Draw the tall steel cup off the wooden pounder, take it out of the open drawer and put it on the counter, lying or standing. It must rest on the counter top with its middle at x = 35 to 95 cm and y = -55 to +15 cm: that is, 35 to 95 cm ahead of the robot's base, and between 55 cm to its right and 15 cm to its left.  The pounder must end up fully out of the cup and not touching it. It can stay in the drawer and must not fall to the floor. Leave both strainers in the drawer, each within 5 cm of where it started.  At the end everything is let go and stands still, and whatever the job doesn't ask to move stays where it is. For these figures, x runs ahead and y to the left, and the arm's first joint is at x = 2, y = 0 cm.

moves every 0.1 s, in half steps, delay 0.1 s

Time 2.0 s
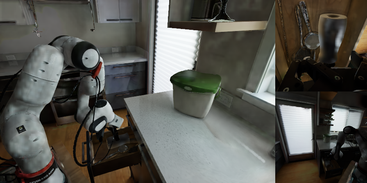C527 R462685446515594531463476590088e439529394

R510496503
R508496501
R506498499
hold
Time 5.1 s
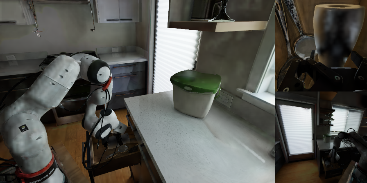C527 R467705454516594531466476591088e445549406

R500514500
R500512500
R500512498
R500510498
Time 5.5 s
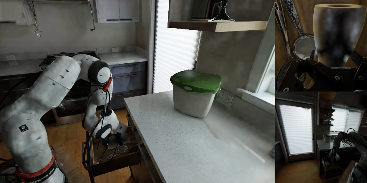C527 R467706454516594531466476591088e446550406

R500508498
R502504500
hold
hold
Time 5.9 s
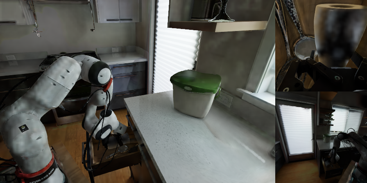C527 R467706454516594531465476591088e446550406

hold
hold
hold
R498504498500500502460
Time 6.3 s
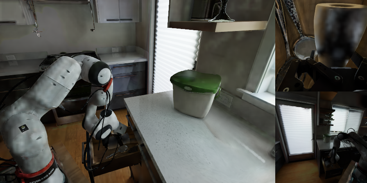C527 R467706454516594531465476590088e446551407

R498504498500500502460
R498504498500500502460
R498502498500500502460
R498502498500500502460
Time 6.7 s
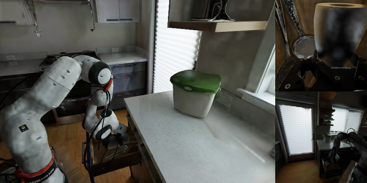C527 R468706454516594531465476590076e446551407

R498502498500500502460
R498502498
R498502498
R498502498
R498502498
R494488497498500502490
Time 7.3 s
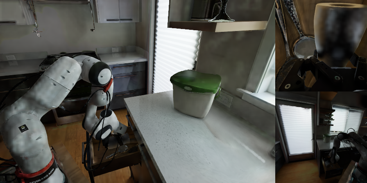C527 R468706454516594531465476590076e446551406

R490474497494500503490
R477466490483500510490
R465456484472500515490
R450450479464498521490
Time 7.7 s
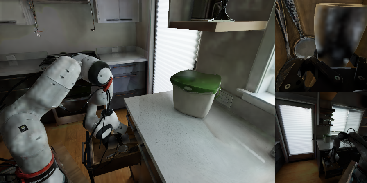C527 R467707453513595528466478591076e445549406

R440446478460496520490
R436442478458494522490
R436442478458494520490
R440442480458494520490
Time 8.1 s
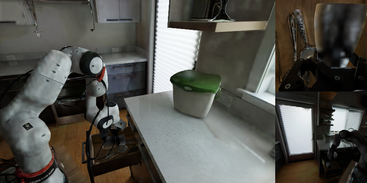C527 R458705449499600507464494593076e436540407

R441444482458494520490
R445442487466496517490
R449440489475498512490
R465422492485500505490
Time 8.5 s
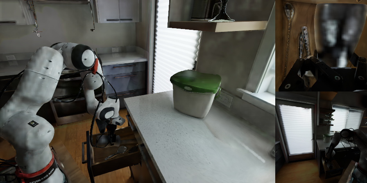C527 R448701445487598486458508591076e428536408

R477406494492502499490
R484368494496502496490
R485336492499504494490
R485358488499504494490
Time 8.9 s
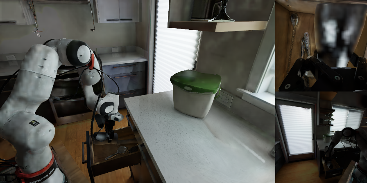C527 R445691445484597480457511589076e423529404

R479358486499504494490
R478364482499504494490
R480396482499504494490
R483424484501504494490
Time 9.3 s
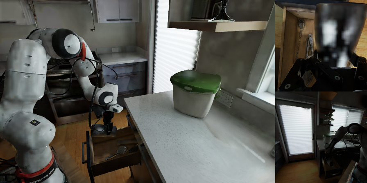C527 R444675445484597480456511589076e419520396

R487450485501506494490
R489468485501506494490
R491474487501504494490
R491474491501504494490
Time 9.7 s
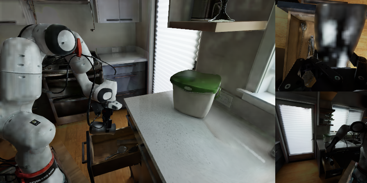C527 R443672444484597480457512590076e417517392

R492474495501504494490
R494478499503502494490
R498484500
R500494500
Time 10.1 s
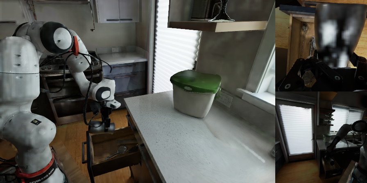C527 R442669444486597480458512590076e415515390

hold
R504506502
R506508505
R504508504
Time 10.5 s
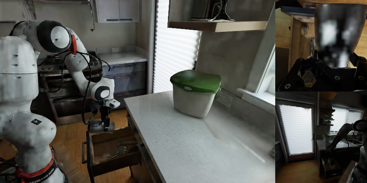C527 R442668443486597481459512590076e414514388

R504508504
R504508504
R502508504
R502506502
R502504502
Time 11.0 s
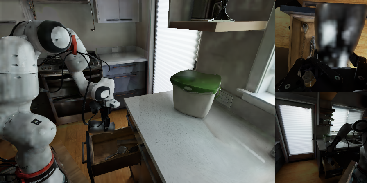C527 R442669443487597481459512590076e414514388

R502502504
R502500504
R502498504
R502498504
R502498504
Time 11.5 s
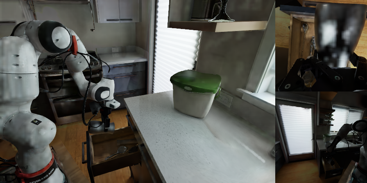C527 R442669443487597481459512590076e414515389

hold
hold
hold
hold
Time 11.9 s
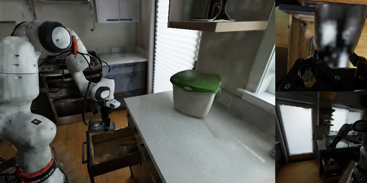C527 R442669444487597481459512590076e414514388

hold
R504466498502500498490
R508430499505500494490
R514378497507502491490
R519332494511504487490
R521304490514506483490
R522292484516506481490
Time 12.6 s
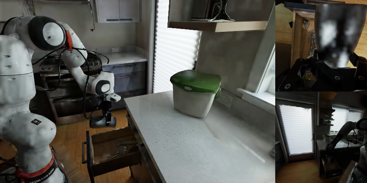C527 R446656446491598484458511590076e411510380

R536304481518506480490
R552318483518506480490
R587356493518508480490
R616386505516508481490
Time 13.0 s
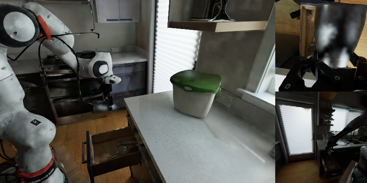C527 R456624447503600494460507591076e404504360

R644430522514506483490
R661464536512504485490
R670492547512500485490
R679510558512500485490
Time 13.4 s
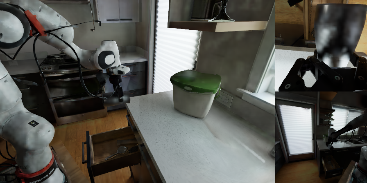C527 R477614449512599501464504593076e406504359

R685518563510498485490
R687518565509498487490
R674526566509498487490
R662534566511498489490
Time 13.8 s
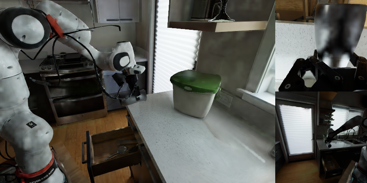C527 R500616454519598504465503593076e413507369

R613554555509498493490
R570570543506498497490
R533566531506498499490
R514554525506498499490
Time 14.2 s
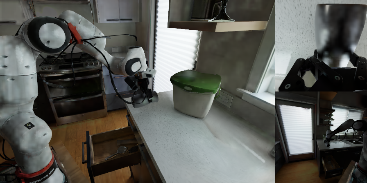C527 R517625459523597506465502594076e423513380

R506538521506498499490
R504528517506498501490
R503516514506498501490
R501512514506498501490
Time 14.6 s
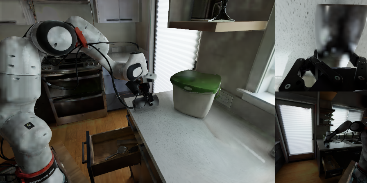C527 R518629460523597506465502594076e425515383

R501512514
R501512514
R499512514
R499512512
R499512510
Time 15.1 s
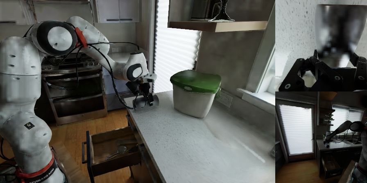C527 R518630461523597508464501593076e425515383

R497510506
R496508504
R496506500
R494506499500500502514
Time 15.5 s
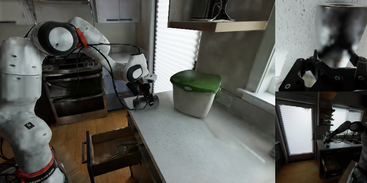C527 R519630462523597509464500593076e425516384

R494506499498500502512
R494506497498500502512
R496504498498500500506
R498494498
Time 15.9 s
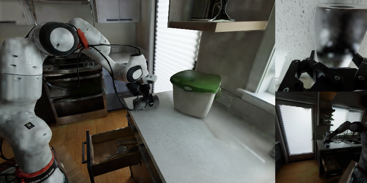C527 R518632462522597508464500593088e426516384

R502488498
R502486498
R502486498
R502488498
R500490496
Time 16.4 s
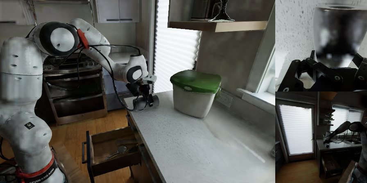C527 R518632462523597509463500593088e425516385

R500494496
R495482493
R489466493
R481436488
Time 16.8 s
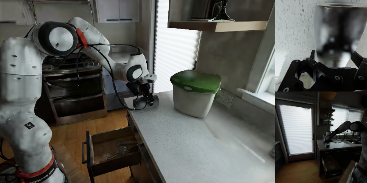C527 R518629462523597510463500593088e424515383

R473410485
R468392481
R464386480
R468402481
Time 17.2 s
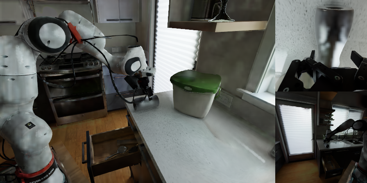C527 R516618462524597510463500593088e421512378

R472422483
R481456486
R489482491
R495500493
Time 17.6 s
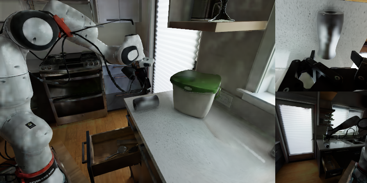C527 R513604460523597510463499593088e416508372

R496508496
R496510496
R496510496
R496508498
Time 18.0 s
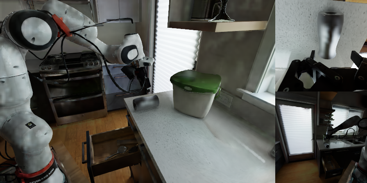C527 R512604459523597510463500593088e416508371

R498508500
R500506502
R500504502
hold
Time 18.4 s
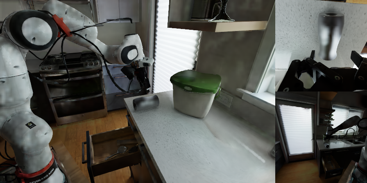C527 R512605459523597508464500593088e416508372

hold
hold
hold
hold
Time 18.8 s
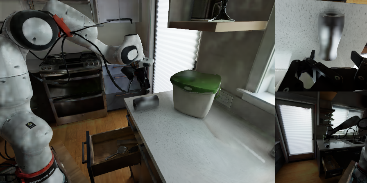C527 R512606459523597508464501593088e416508372

hold
hold
hold
hold
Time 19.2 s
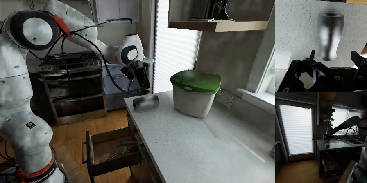C527 R512606459523597508464501593088e416508372

hold
hold
hold
hold
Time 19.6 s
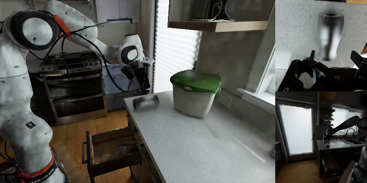C527 R512606459523597508464501593088e416508372

done
